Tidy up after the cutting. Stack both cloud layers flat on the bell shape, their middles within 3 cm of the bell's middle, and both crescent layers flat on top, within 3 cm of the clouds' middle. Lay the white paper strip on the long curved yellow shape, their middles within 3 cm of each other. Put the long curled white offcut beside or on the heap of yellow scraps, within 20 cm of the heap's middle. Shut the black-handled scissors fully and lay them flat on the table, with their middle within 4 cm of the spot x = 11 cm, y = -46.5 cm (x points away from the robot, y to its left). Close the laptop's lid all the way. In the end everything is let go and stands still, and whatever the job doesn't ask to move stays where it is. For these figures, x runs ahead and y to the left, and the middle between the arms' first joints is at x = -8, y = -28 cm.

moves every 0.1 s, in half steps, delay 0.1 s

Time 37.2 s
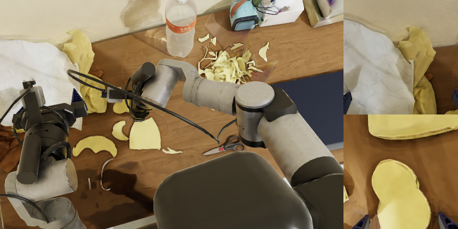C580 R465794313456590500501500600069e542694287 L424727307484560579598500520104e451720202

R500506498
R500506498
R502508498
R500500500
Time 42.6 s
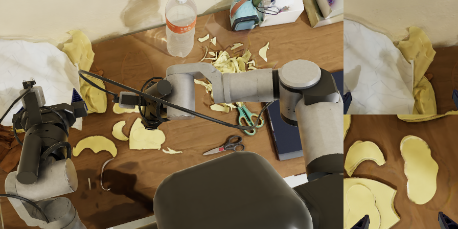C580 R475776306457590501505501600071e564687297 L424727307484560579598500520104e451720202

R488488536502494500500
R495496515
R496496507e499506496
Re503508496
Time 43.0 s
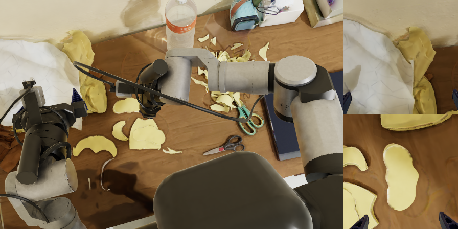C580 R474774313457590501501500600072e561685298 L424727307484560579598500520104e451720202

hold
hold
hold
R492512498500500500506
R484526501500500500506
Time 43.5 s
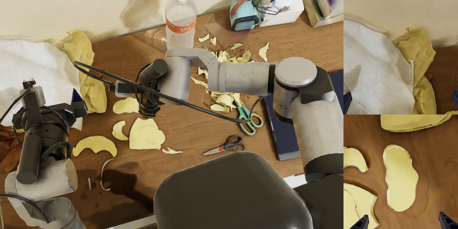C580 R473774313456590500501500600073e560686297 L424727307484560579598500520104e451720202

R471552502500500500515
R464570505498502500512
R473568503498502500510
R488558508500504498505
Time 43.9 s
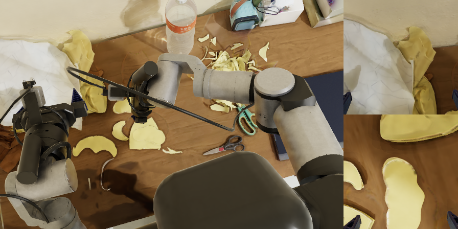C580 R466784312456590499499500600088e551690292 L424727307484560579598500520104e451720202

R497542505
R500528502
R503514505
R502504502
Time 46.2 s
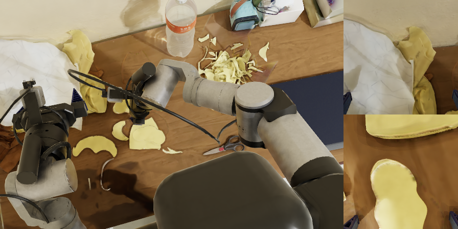C580 R465794313456590500501500600085e542694286 L424727307484560579598500520104e451720202

R500502500500500500460
R500500500500500500460
R500500502500500500460
R502500502500500500460
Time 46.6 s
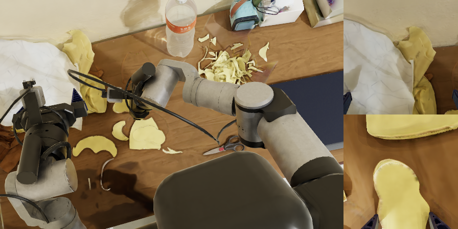C580 R465794313456590500501500600052e543694287 L424727307484560579598500520104e451720202

R502500500500500500460
R500480500
R500462500
R503446474
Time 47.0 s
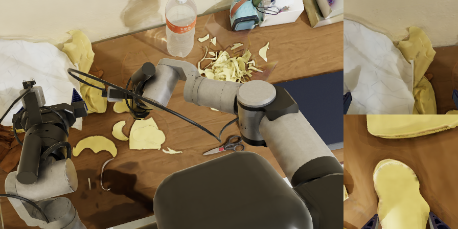C580 R465792313457590500502501600052e544693288 L424727307484560579598500520104e451720202

R511444445
R506466452
R499490477
hold
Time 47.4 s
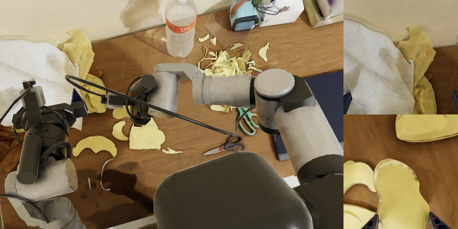C580 R466784306456590500501500600052e553691293 L424727307484560579598500520104e451720202

hold
hold
R511500488500506500490
R521498476500512500490
R539498447500518500490
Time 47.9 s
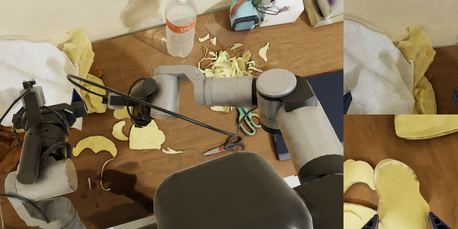C580 R468784306456590502505500600052e555691293 L424727307484560579598500520104e451720202

R552496427500526502490
R546506424498524502490
R535512438498520502490
R522524462498512502490
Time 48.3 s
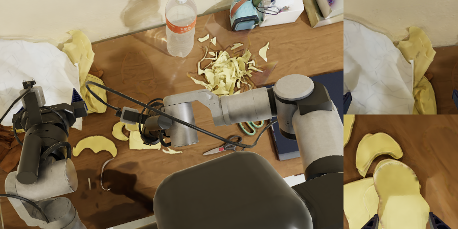C580 R478784293457590511525499597052e565696290 L424727307484560579598500520104e451720202

R515534475
R506530489
R501526494
R498512498
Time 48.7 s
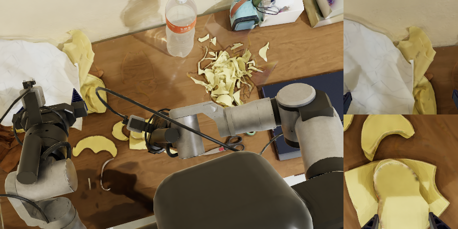C580 R480790290457590511526500596051e568699287 L424727307484560579598500520104e451720202

R498504498
hold
hold
R498498500500498500516
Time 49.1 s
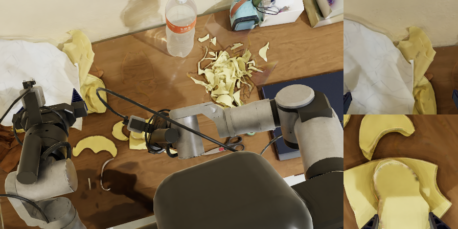C580 R480791290457590511527500596051e567700286 L424727307484560579598500520104e451720202

R498498500500498500516
R498498500500500500514
hold
R500482498
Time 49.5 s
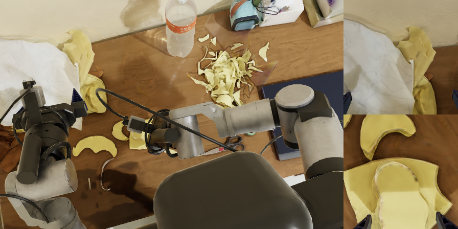C580 R480791290457590511526500597066e567700287 L424727307484560579598500520104e451720202

R504466499
R497450504
R491446504
R480454506500486502505
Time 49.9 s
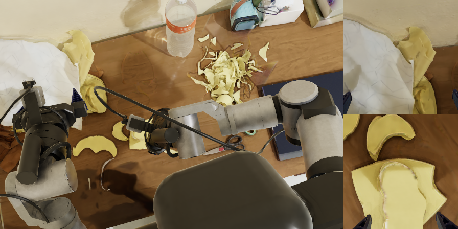C580 R480784289458590511526501597066e568697289 L424727307484560579598500520104e451720202

R476468507500472500505
R462472517502460500510
R449474518502454500508
R451478521502460500509
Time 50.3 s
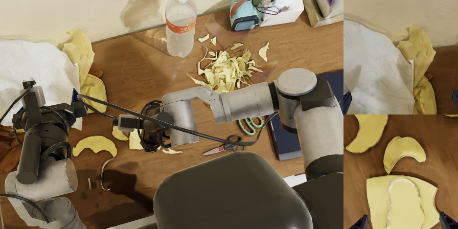C580 R474777290456590500502501600074e564691294 L424727307484560579598500520104e451720202

R461484519502468500505
R475490513502480500505
R484492509500490500500
R493496503
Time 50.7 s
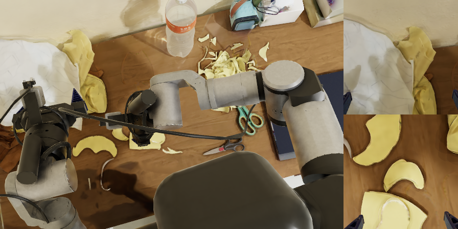C580 R467774292457590492482501598082e556686296 L424727307484560579598500520104e451720202

R497498504
hold
hold
R492512498500498498500
R486524497501496496500
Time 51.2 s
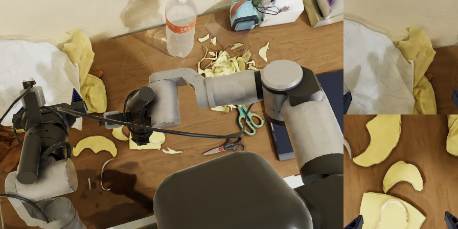C580 R466775293457590491481501598082e554686296 L424727307484560579598500520104e451720202

R476546495502496492495
R472562496504494491495
R478560496504496493500
R491552502
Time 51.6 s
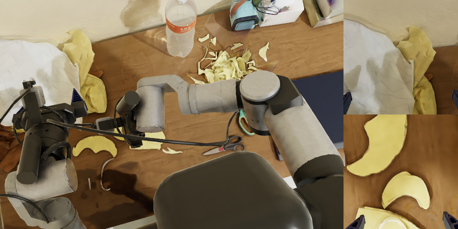C580 R461784291462592491476500597079e545689291 L424727307484560579598500520104e451720202

R498538502
R502526500
R502512500
R502506500
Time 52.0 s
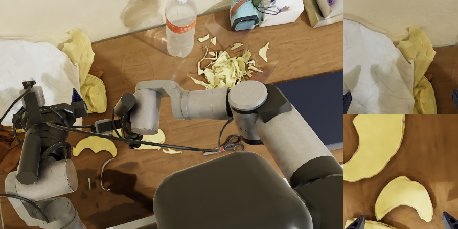C580 R460790292463592491477500597079e540692287 L424727307484560579598500520104e451720202

hold
hold
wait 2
R496504497
R495508497
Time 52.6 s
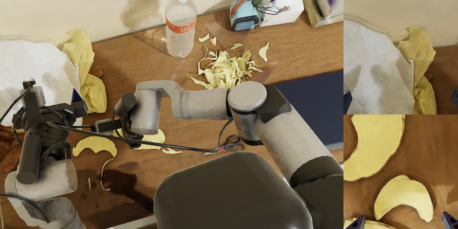C580 R460791292463592491477500597079e540692286 L424727307484560579598500520104e451720202

R496510499
R502510502
R502508500
R500506500
